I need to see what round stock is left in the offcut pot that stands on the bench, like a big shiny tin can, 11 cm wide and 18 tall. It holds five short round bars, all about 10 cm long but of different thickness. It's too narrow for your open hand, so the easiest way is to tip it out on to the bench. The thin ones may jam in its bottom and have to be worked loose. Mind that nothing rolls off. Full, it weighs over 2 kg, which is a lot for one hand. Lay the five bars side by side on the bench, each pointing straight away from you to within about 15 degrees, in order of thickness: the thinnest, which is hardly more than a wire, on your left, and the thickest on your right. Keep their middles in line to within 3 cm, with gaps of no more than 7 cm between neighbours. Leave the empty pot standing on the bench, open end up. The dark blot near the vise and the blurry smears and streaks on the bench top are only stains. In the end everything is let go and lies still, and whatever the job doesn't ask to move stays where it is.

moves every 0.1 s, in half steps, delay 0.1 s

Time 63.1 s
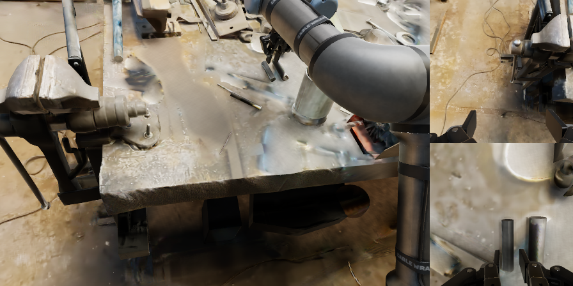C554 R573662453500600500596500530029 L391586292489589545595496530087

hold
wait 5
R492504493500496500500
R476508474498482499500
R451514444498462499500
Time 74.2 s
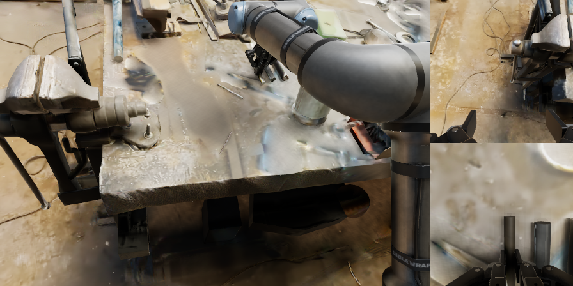C554 R563674449500600500596500529014 L391586292489589545595496530087

hold
hold
R500500500500500500514
R500500500500500500510
R500476500500500500510
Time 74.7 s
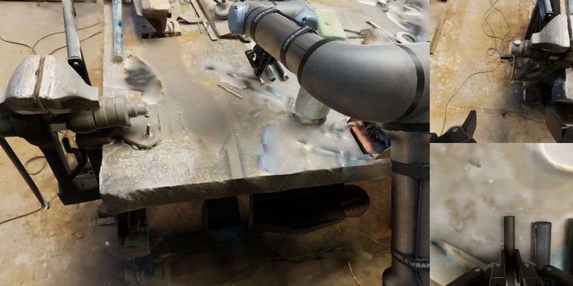C554 R563674449500600500596500529014 L391586292489589545595496530087

R500450500500500500510
R500426500500500500506
R499404502
R499420502
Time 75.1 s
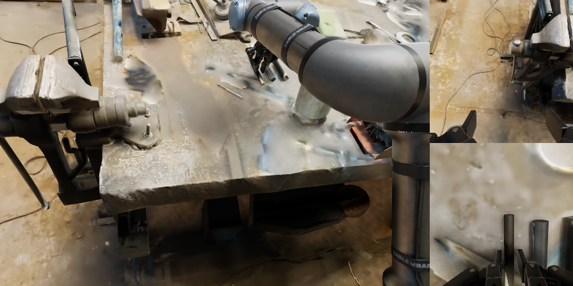C554 R563669449500600499596500529024 L391586292489589545595496530087

R499440502
R500462500
R500478500
R500486500
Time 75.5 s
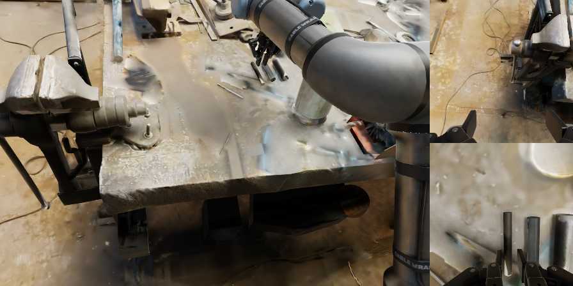C554 R563663449500600499596500529023 L391586292489589545595496530087

R500490500
R499492502
R499494502
hold
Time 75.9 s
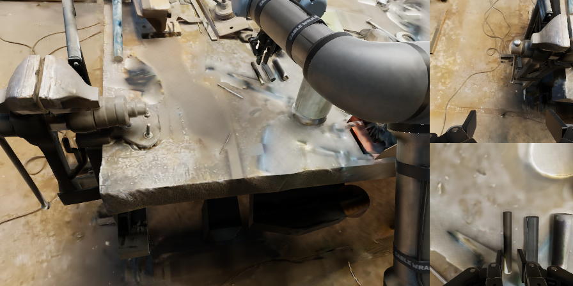C554 R563662449500600500596500529023 L391586292489589545595496530087

hold
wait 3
R492506493500494500500
R470512478500478500500
R440524455500456500500
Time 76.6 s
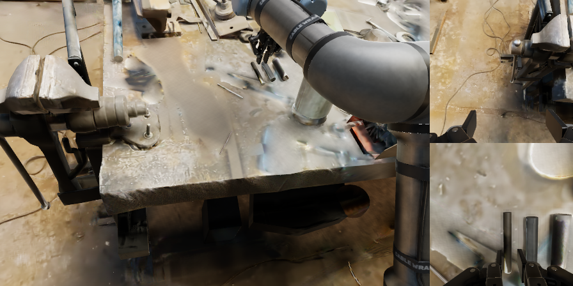C554 R563661449500600500595500530023 L391586292489589545595496530087

R407534430500432500500
R385544404500414500500
R375550385500402500500
R379550376500400500500
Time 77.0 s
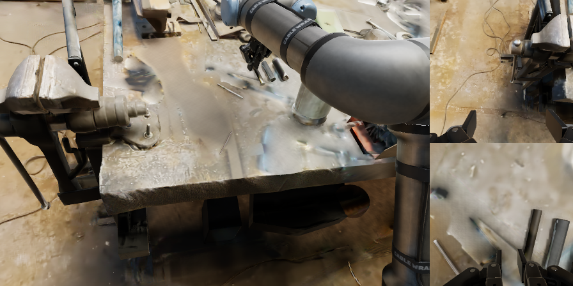C554 R554665442500600500586500552023 L391586292489589545595496530087

R394546381500408500500
R419536404500426500500
R446524434500450500500
R470516461500470500500
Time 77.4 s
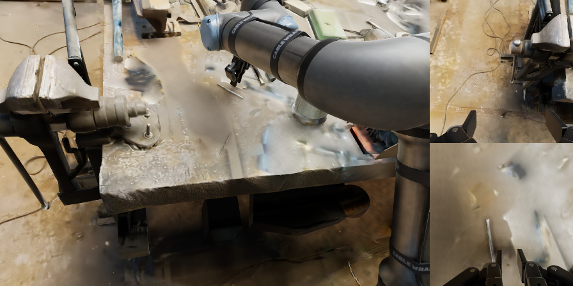C554 R541670428500600500560500580023 L391586292489589545595496530087

R485508479500484500500
R492504488500492500500
R496502494
R497502497
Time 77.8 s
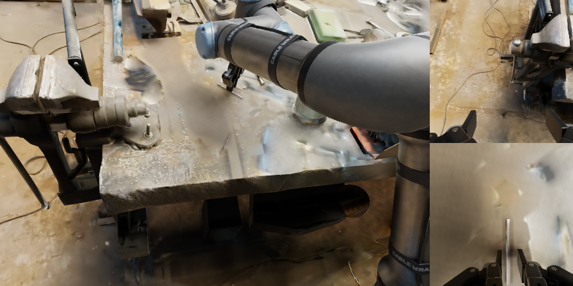C554 R538672425500600500552500585023 L391586292489589545595496530087

hold
hold
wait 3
R502502501500500500492
R502504501500500500492
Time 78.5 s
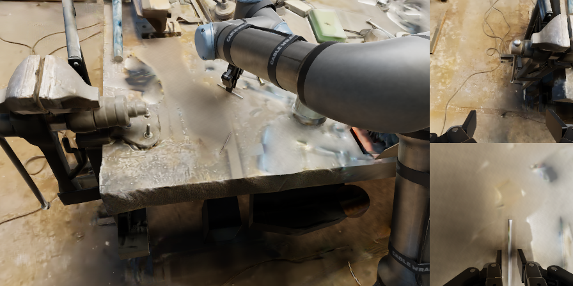C554 R538672424500600500552500586023 L391586292489589545595496530087

R502506501500500500492
R502508501
R502510501
R502512501
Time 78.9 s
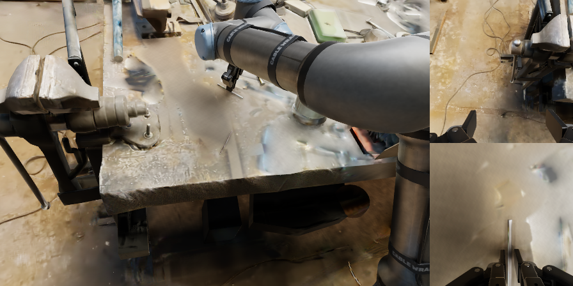C554 R538672424500600500552500586015 L391586292489589545595496530087

R503514499
R503514499
R503514499
R503514499500502500500
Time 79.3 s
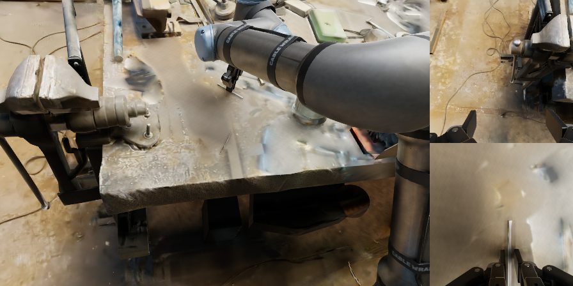C554 R538673424500600500552500586015 L391586292489589545595496530087

R502514501
R502514501
R502512501
R503510499
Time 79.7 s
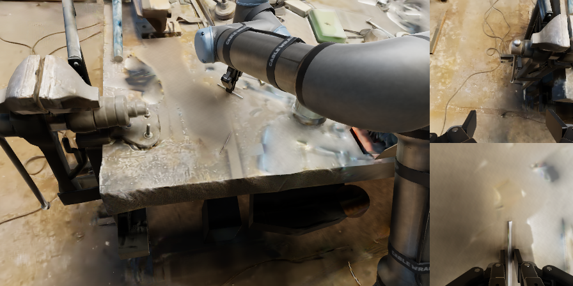C554 R538674425500600500552500585015 L391586292489589545595496530087

R503508499
R503506499
R503506499
R503504499
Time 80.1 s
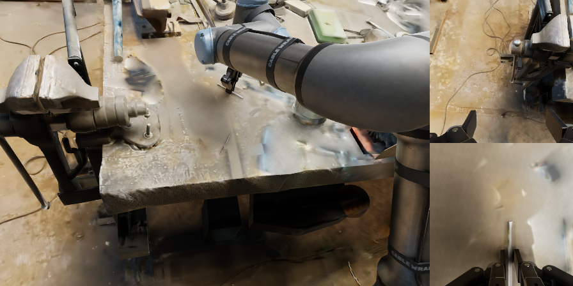C554 R538675424500600500552500585015 L391586292489589545595496530087

hold
hold
hold
R500500500498500499485
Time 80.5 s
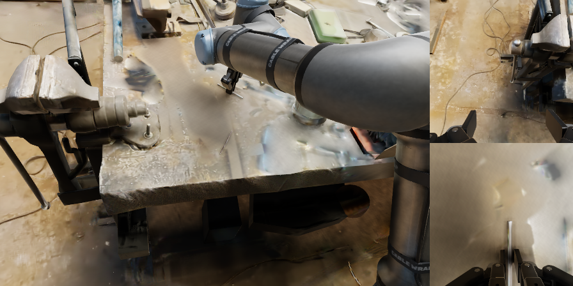C554 R538675424500600500553500585015 L391586292489589545595496530087

R500500500498500499485
R500500500498500499485
hold
R498500499500500500495
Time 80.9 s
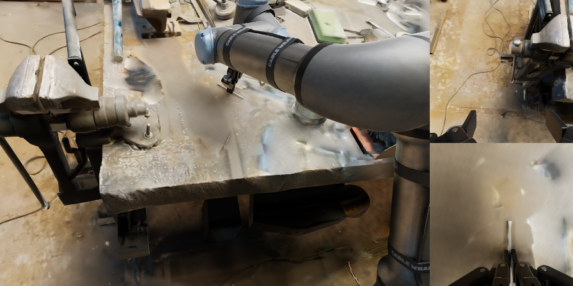C554 R538675425500600500553500585006 L391586292489589545595496530087

R498500499500500500495
R498500499500500500495
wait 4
R498476499
R498450499
R498426499
R497404501
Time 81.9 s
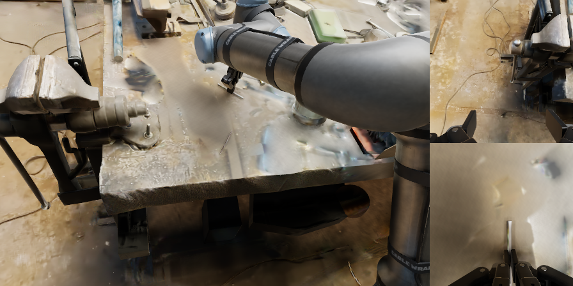C554 R538674424501600499553500585006 L391586292489589545595496530087

R497420501
R497442501
R497462501
R497476501
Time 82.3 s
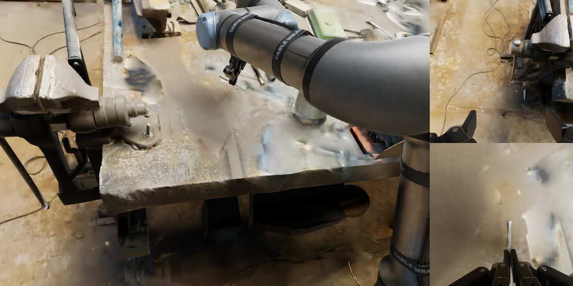C554 R538665424501600499553500585006 L391586292489589545595496530087

R497486501
R497494501
hold
R498504499
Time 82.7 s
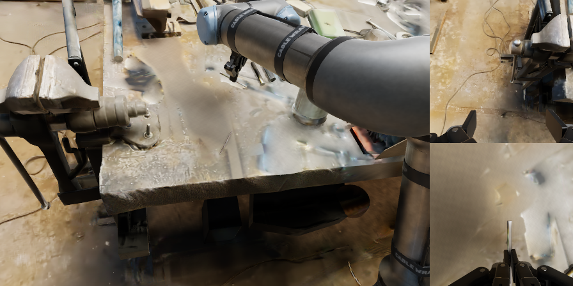C554 R538662424500600500553500585006 L391586292489589545595496530087

R500506500
R500506500
R500506500
R501506498
R503506499
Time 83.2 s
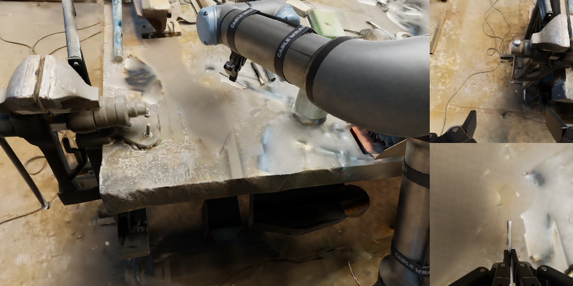C554 R538662425500600500553500585006 L391586292489589545595496530087

R503504499
hold
hold
hold
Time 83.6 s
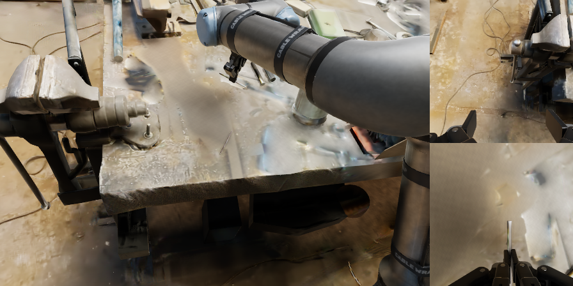C554 R538663424500600500553500585006 L391586292489589545595496530087

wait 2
R503500508500506500495
R514506525500522500495
R528516549500542500495
R548526576500566500495
R564536596500586500495
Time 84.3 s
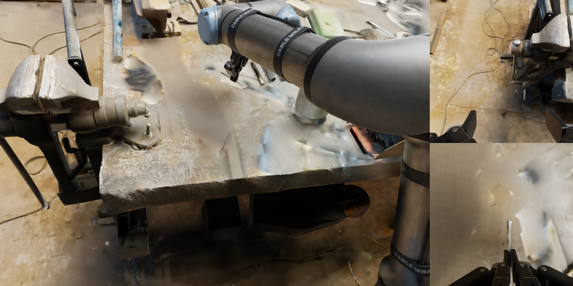C554 R540664427500600500559500581006 L391586292489589545595496530087

R576542607500598500495
R583546607502600501495
R578544597502592501495
R565536577502572501495
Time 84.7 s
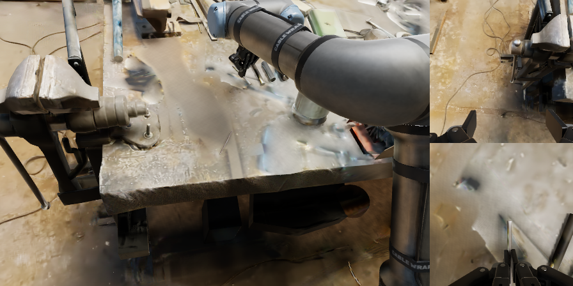C554 R549669440500600500587500549006 L391586292489589545595496530087

R544524552500548500495
R525514529500528500495
R513506516500514500495
R505502508500508500495
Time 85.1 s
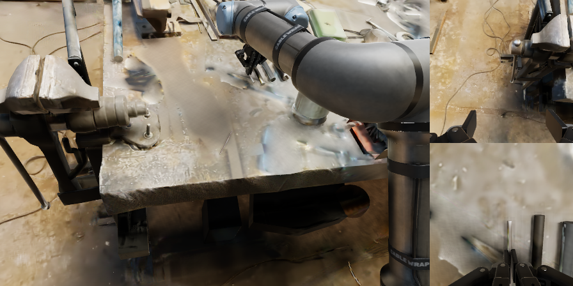C554 R554672446500600500595500532006 L391586292489589545595496530087

R503500503
R499500502
hold
hold
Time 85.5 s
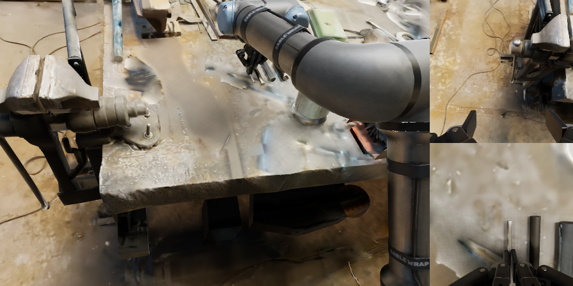C554 R555672447500600500596500529006 L391586292489589545595496530087

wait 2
R500502500
R500504500
R500506500
R500508500
R500510500
R500510500
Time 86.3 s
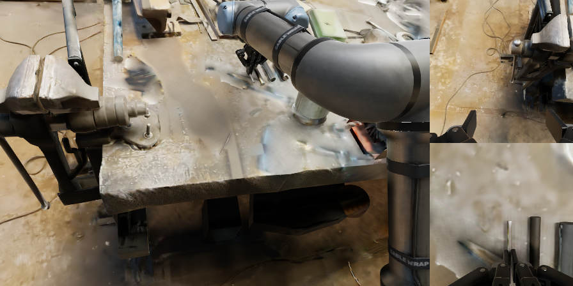C554 R555673447500600500596500529006 L391586292489589545595496530087

R501510498
R501510498
R501510498
R501508498
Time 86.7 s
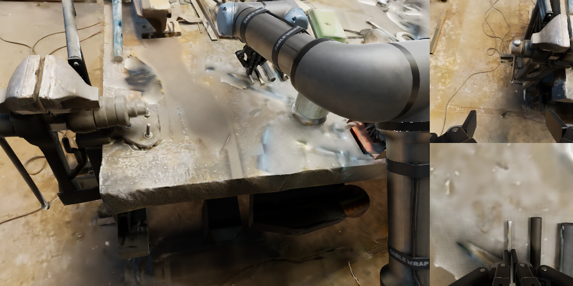C554 R555674447500600500596500529006 L391586292489589545595496530087

R500506500
R500504500
hold
hold
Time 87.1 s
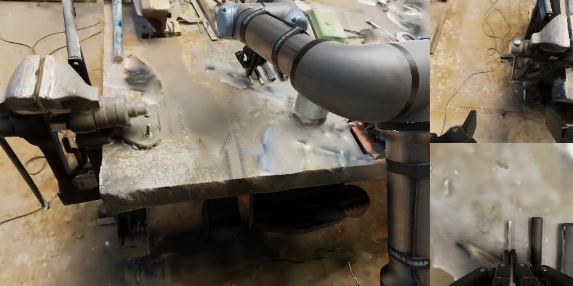C554 R555674447500600500596500529006 L391586292489589545595496530087

R500500500500500500514
R500500500500500500510
R500474500500500500510
R500450500500500500510
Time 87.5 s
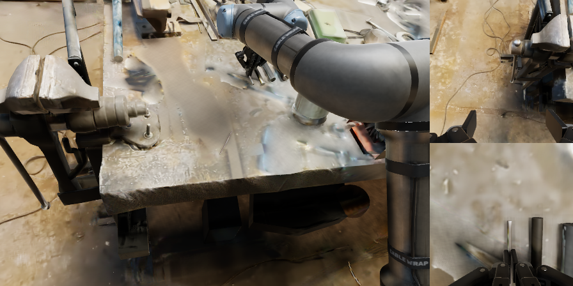C554 R555675447500600500596500529009 L391586292489589545595496530087

R500424500
R500404500
R500420500
R500442500
